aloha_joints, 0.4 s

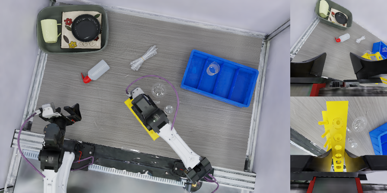R joints 50 100 98 -68 3 2, 237 -29 187, 25 23 -94, 74 -67 4, 39. L joints 5 25 45 -46 -6 -24, 194 323 237, 88 17 -43, 34 -88 33, 86. Camera 147 -22 1526, 12 1 -99, 18 -98 1
[0.083, 0.429, 0.782, -0.803, -0.097, -0.420, 1.00, 0.875, 1.752, 1.711, -1.190, 0.057, 0.037, 0.45]

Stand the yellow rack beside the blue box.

[0.083, 0.429, 0.782, -0.803, -0.097, -0.420, 1.00, 0.694, 1.570, 1.611, -1.277, -0.059, -0.198, 0.00]
